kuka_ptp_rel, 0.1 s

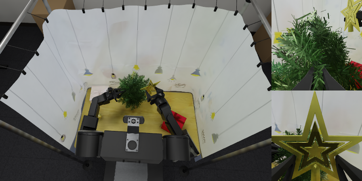R joints -10 25 24 -124 -27 -8 33, 423 -96 423, 86 50 -6, 50 -86 -1, 69. L joints 20 -18 -8 72 21 -63 9, 472 101 314, 42 -89 18, -91 -42 0, 12. Camera -162 -22 1380, 51 3 -86, 6 -100 0

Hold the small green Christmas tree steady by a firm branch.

R: PTP_REL {A1 -3.75, A2 -0.50, A3 0.35, A4 0.85, A5 -3.11, A6 1.37, A7 0.59}
R: GRIP(62.4)
L: GRIP(5.0)
